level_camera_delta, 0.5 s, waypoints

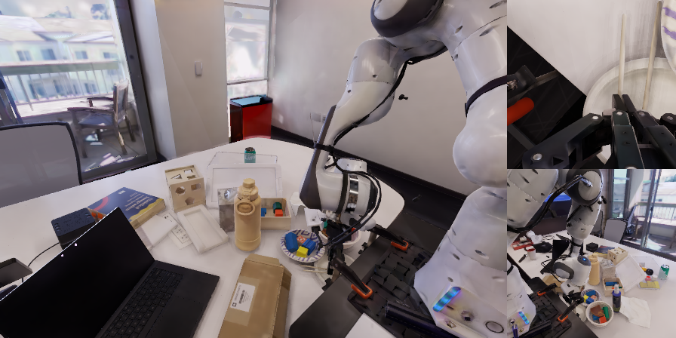R 244 624 513, -10 96 -28, 14 29 95, 4. Camera 667, 1 48 88, 100 -1 0

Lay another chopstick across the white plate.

R496508500500498503497
